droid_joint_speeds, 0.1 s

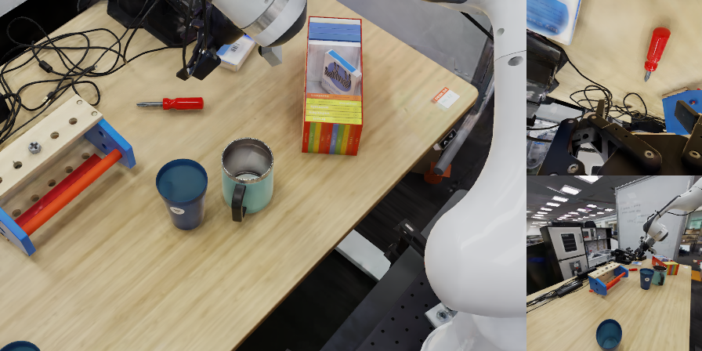R joints -47 60 34 -96 34 164 -107, 718 -160 111, 51 40 -76, -65 76 -4, 88. Camera 17 421 1101, 35 -41 -84, -75 -66 1

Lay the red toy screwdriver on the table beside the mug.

[0.02, 0.00, -0.02, 0.00, -0.01, -0.01, 0.01, 0.00]
